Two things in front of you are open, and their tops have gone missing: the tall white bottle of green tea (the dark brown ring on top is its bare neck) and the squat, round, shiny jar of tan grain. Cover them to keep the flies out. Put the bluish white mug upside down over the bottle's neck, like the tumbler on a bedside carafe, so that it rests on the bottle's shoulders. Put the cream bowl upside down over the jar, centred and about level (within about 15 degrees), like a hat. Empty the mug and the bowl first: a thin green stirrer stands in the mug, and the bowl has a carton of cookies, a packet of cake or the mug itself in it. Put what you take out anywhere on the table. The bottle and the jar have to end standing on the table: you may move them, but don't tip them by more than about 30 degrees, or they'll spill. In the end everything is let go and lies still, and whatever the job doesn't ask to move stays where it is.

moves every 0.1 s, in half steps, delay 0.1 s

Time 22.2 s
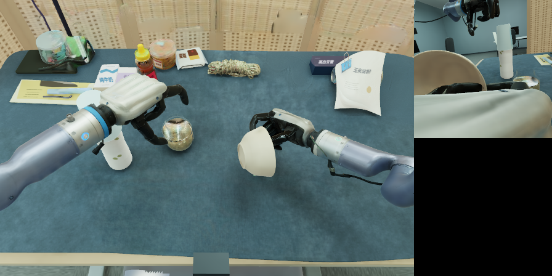C555 R523637347403484481478518596002e592572292 L487615338569572497542464584080e395552293

R455478490469516558500 L567518476496492470500
R461480490475514551500 L555514479497494474500
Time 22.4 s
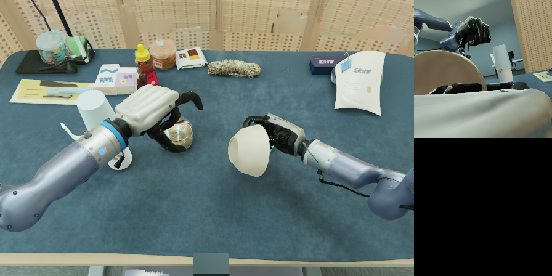C555 R518635346408461490479526594002e590578290 L494617335576564498535461585080e398564293

R472484496482512537500 L539510486499496482500
R480488497487508527500 L530508490499498488500
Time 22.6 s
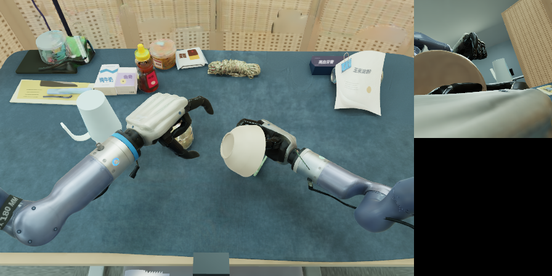C555 R515634345414448497479530593002e588583289 L498618334581559498531459586080e400571293

R492492500493506514500 L514504495500498494500
hold
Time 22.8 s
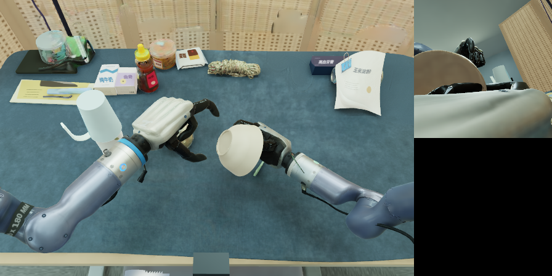C555 R514633345418443500479531593002e587585288 L500618333582557498530459586080e401573292

R502498504
R502498504
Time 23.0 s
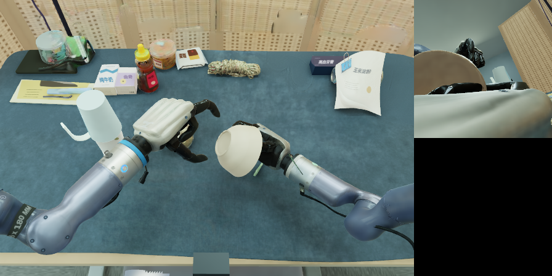C555 R514633345418443501479532593002e587585288 L500618333582557499530459586080e401574292

R502498504
R500498502
hold
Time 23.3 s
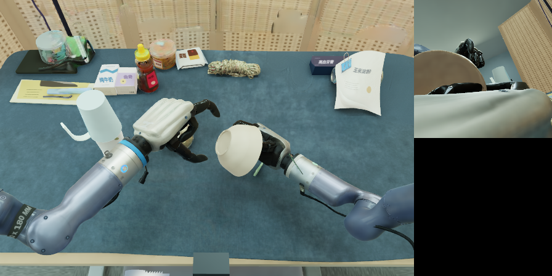C555 R514633345418443501479531593002e587585288 L500618333582557499530459586080e401574292

hold
hold
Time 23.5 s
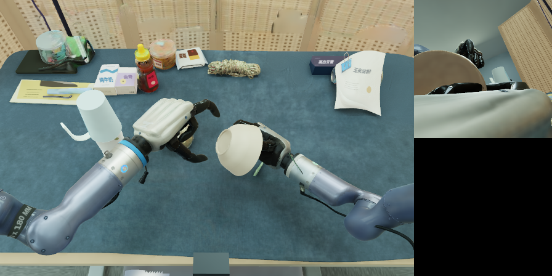C555 R514633345418443501479531593002e587585288 L500618333582557499530459586080e402575292

hold
L518516499
L536530498498502500500
L542528496
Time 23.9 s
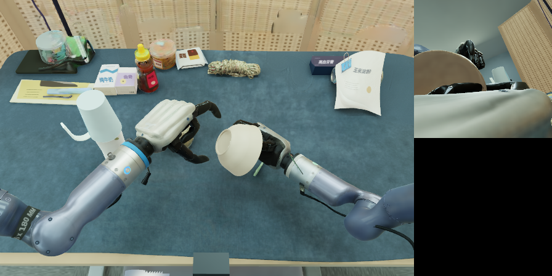C555 R514633345418443501479531593002e587585288 L503621333582557499530459586080e404577292

L534522498
L520512499500500498460
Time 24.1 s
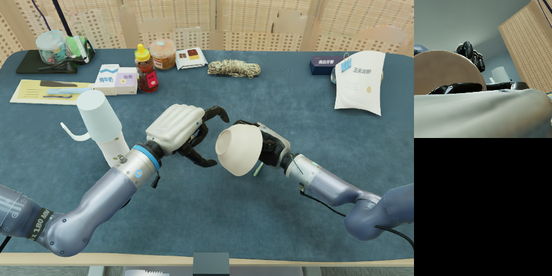C555 R514633345418443501479531593002e587585288 L507624333582557498530459586080e406580293

L508502500500500498460
L502498500500500500475
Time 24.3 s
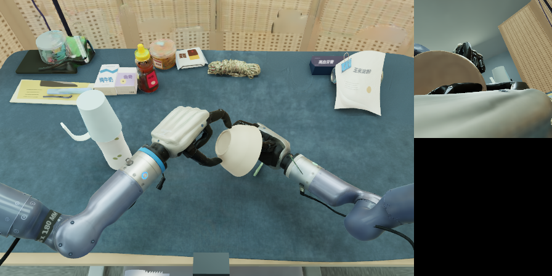C555 R514633345417444501480532593003e587585288 L507624333583556499529459586055e407581293

R498496498 L502502498498502500486
L502502498498502500486
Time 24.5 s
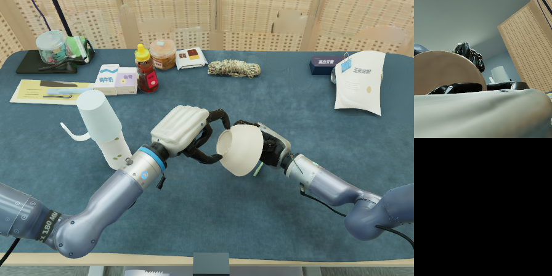C555 R514633345418443501480532593003e587585288 L507624333583556499529459586055e407581293

L504504498500500500486
L504504498
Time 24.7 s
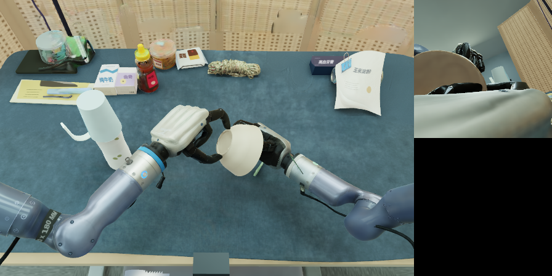C555 R514633345418443501480532593002e587585288 L507624333583556499529458586055e408581293

L502504498
L500502496
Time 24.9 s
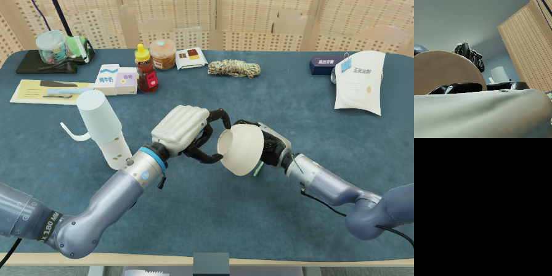C555 R514633346418443501480532593002e587585288 L507624333583556499529458586055e408581293

L500502496
L502504496
L502504498
L502502498
L500502498
L500502498
L502504498
L502504498
L502504498
L502504498
R500500498500498500527 L502504498
R500500498500498500527 L500504498
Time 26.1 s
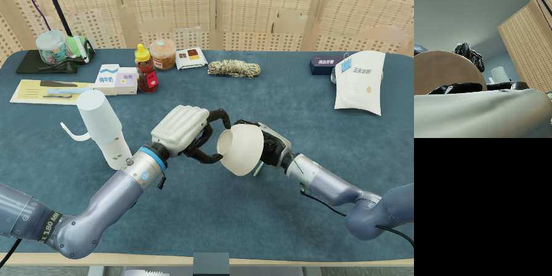C555 R514633345418443501479531593007e587585288 L507624333583556499529458586055e408581293

R500502500502500500517 L500502498
R502504502500500500505
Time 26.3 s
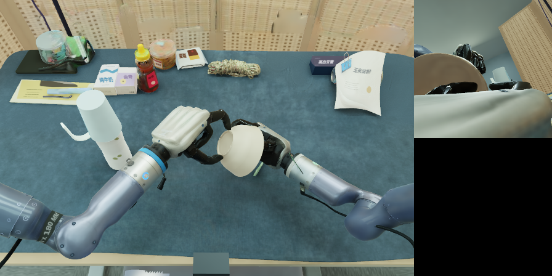C555 R514633345418443500479531593019e587585288 L507624333583556499529458586055e408581293

R502502502
R502502502
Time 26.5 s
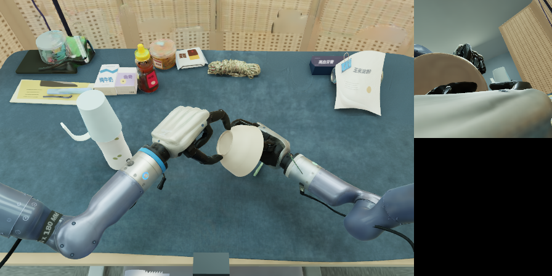C555 R514633345418442500479531593019e587585288 L507624333582557499529459586055e408581293

hold
R516512503 L478486503498500504490
R532522502 L454474508498500506490
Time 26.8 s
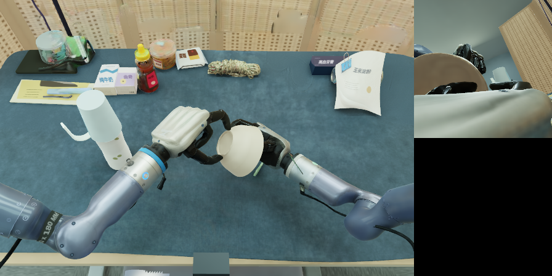C555 R514633345419442500478531593019e587586287 L507624332582557497531460586055e406579293

R556536499500502496533 L434486546502496528490
R568540494500502496533 L428506574501492550490
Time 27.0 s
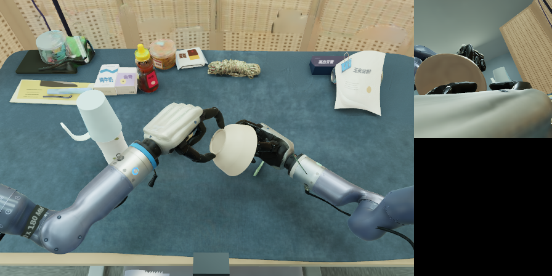C555 R519635345419442500478531593034e586588286 L500623335576565498533463587055e403572295

R583524483500502498540 L439512587499492558490
R591508471500502498540 L447518589497492560490
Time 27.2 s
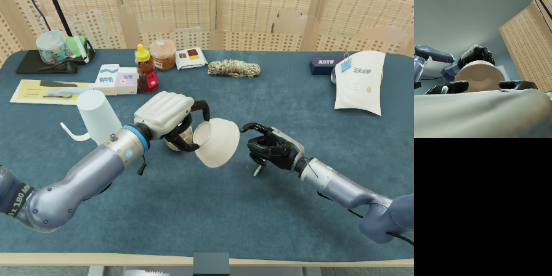C555 R527638343419442500478531593059e588590283 L493626344560580499538472588055e405561301

R590498469500502498532 L451520591497492562490
R589494471500502498517 L451520595499492564490
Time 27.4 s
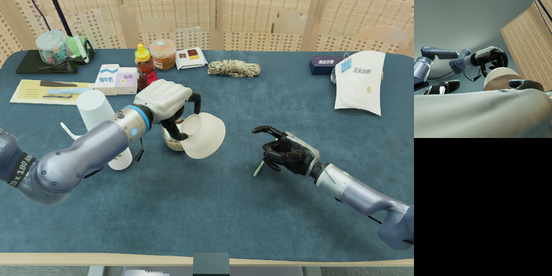C555 R536637340419442500478531593084e591590280 L487629352540592498541484590055e412551307

R575494474500502498508 L459516586501492556490
R563496479 L464516574501492548490
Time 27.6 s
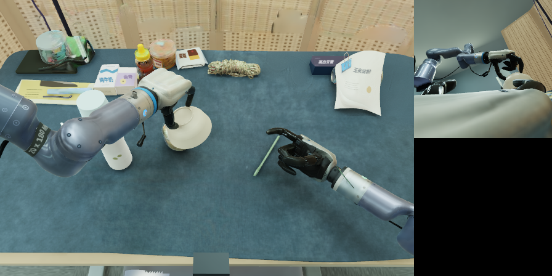C555 R543636337419442500478531593088e593590277 L483631361519598499542493591055e421544311

R545498486 L473512554500494534490
R536500490 L484506539501496522490
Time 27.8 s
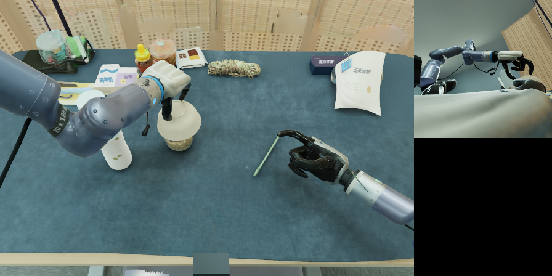C555 R547635336419442500479531593088e595590276 L479633367506600499540499592055e428540313

R522502495 L491502521501498512490
R512504499 L498498508
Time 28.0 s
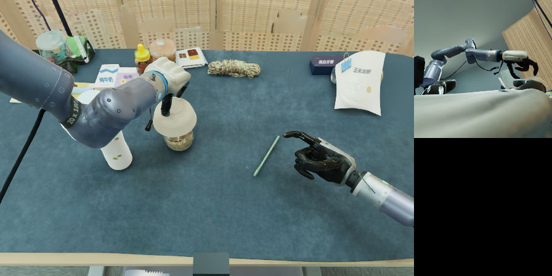C555 R549635335418442500479530593088e595590275 L478634369501600498539501592055e431539314

R506504502 L498498504
R506504502 L498496506
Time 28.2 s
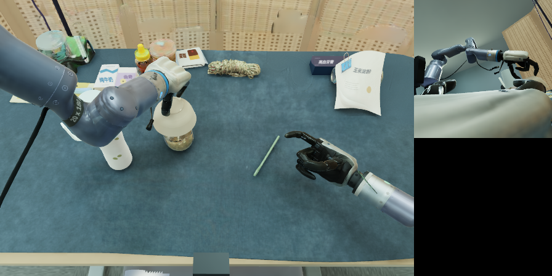C555 R549635335418442500479530593088e596590275 L478634369501600498539501592055e431539314

R504504502 L498496506
R504504502 L498496504
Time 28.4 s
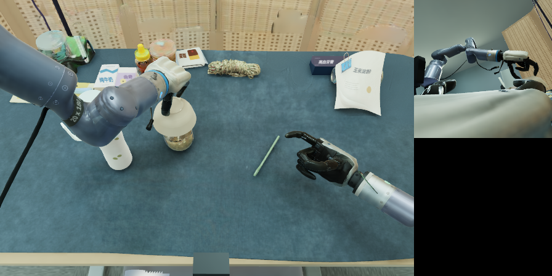C555 R550635335418442500479531593088e596590274 L478634369501600498539501592055e431539314

L498496504
hold
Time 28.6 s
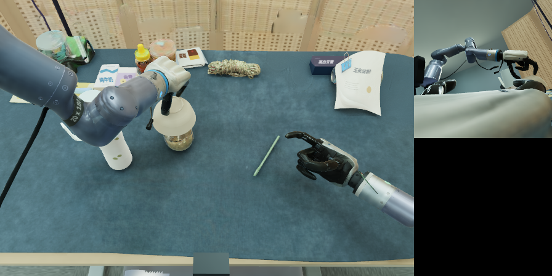C555 R550636335418443501479531593088e596590274 L478634369501600498539501592055e431539314

hold
hold
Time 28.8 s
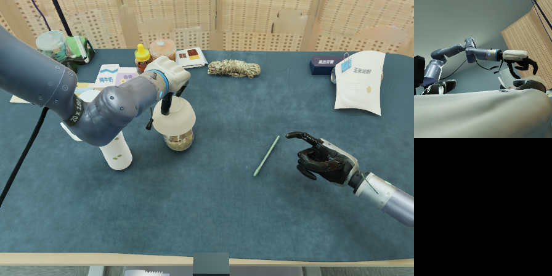C555 R550636335418443501479531593088e596591274 L478634369501600498539501592055e431540314

L502524502502500500490
L502548502504500500490
L500566494
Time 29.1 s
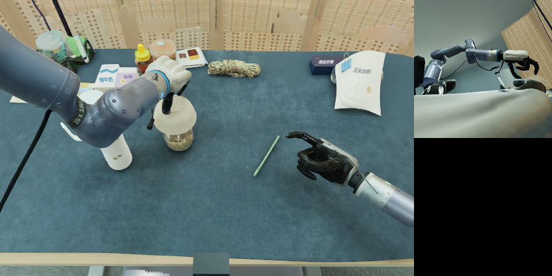C555 R550636335418443501479531593088e596591274 L479638370501600501539499592055e432544314

L498564494
L498550496
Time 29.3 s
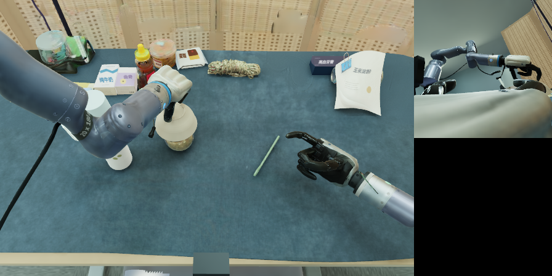C555 R550636335418443501479531593088e596591274 L479644370501600501540499592055e433549315

L498540496
L498522498500500500534
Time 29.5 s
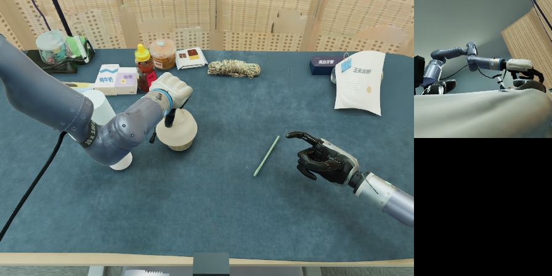C555 R550636335418443501479531593088e596591274 L479648370501600501539499592055e433552315

L498510498500500500534
L498502498500500500518
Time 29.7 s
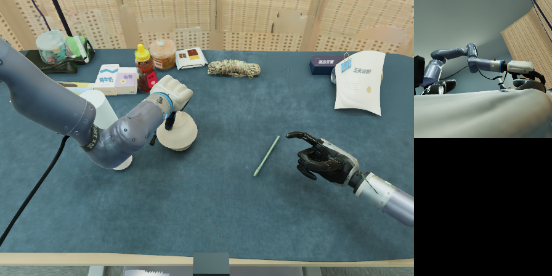C555 R550636335418443501479531593088e596591274 L479648370501600501540499592074e433553315

L498504498498500500505
L498504498
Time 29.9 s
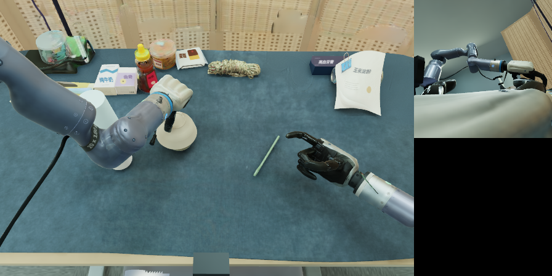C555 R550636335418443501479531593088e596591274 L479648370501600501540499592076e433553315

L498502498
hold
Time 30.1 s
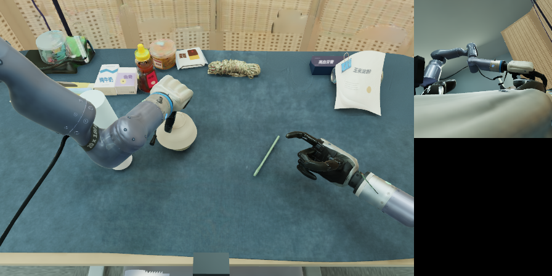C555 R550636335418443501479531593088e596591274 L479649369501600501540499592076e433553315

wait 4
L500480498
L500458500
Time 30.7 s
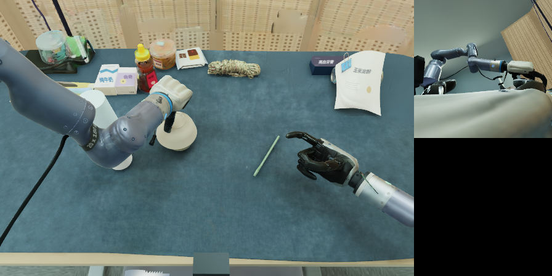C555 R550636335418443501479531593088e596591274 L478648369500600500540500592076e433551315

L506426498502500500516
L510410491502500500516
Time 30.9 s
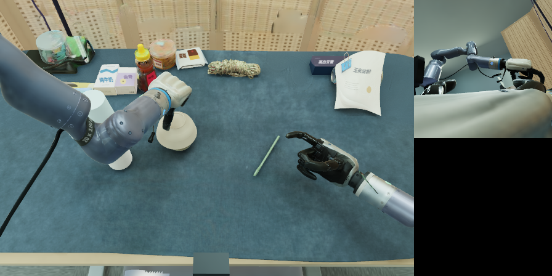C555 R550636335418443501479531593088e596591274 L478641368500600500539500592083e432546314

L517416479502500498510
L518430469
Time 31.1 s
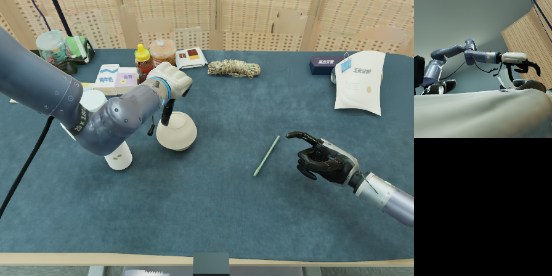C555 R550636335418443501479531593088e596591274 L480632367501600500539499592089e432539314

L516452469
L513462479
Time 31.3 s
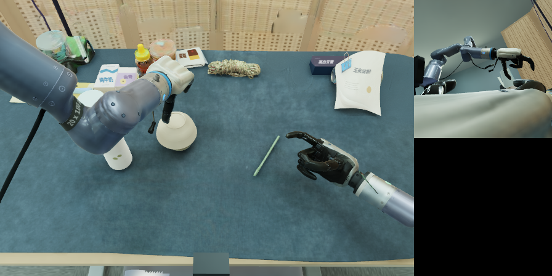C555 R550636335418443501479531593088e596591274 L481627363501600500539499592089e433535313

L506480492
L504492500
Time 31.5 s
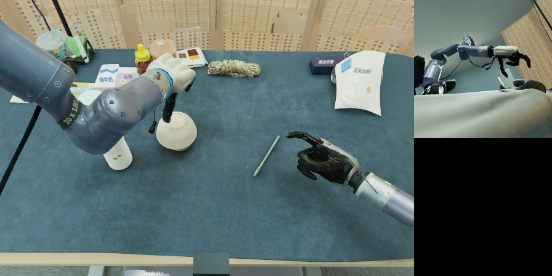C555 R550636335418443501479531593088e596591274 L482625362501600500539499592089e433533313

hold
hold
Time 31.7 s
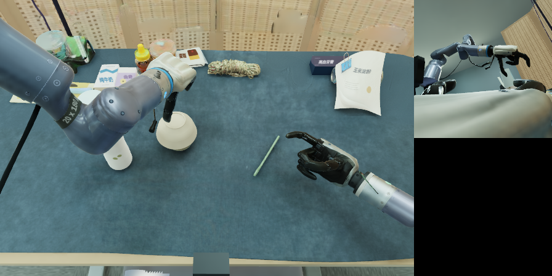C555 R550636335418443501479531593088e596591274 L482625362501600500539499592089e433533313

hold
hold
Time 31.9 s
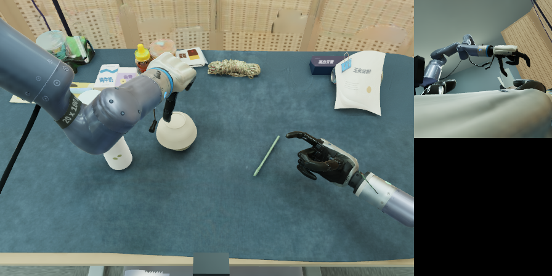C555 R550636335418443501479531593088e596591274 L482625362501600500539499592089e433533313

hold
hold
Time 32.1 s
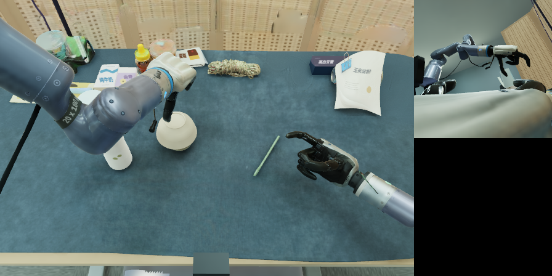C555 R550636335418443501479531593088e596591274 L482625362501600500539499592089e433533313

hold
hold
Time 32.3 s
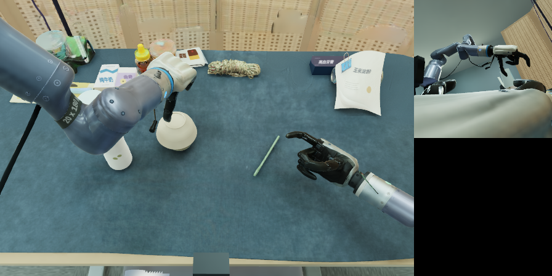C555 R550636335418443501479531593088e596591274 L482625362501600500539499592089e433533313

hold
hold
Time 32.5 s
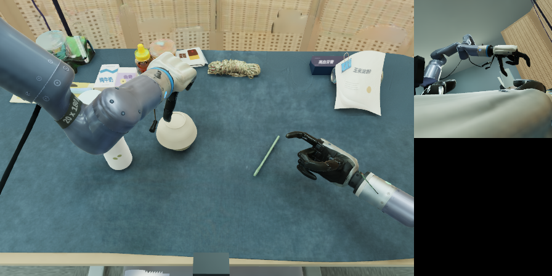C555 R550636335418443501479531593088e596591274 L482625362501600500539499592089e433533313

hold
hold
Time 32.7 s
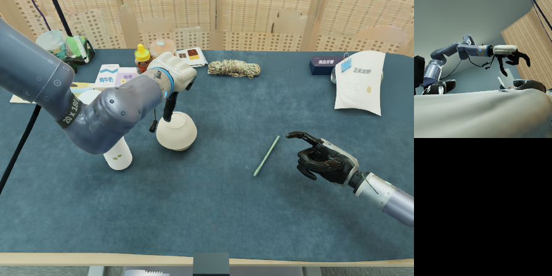C555 R550636335418443501479531593088e596591274 L482625362501600500539499592089e433533313

done
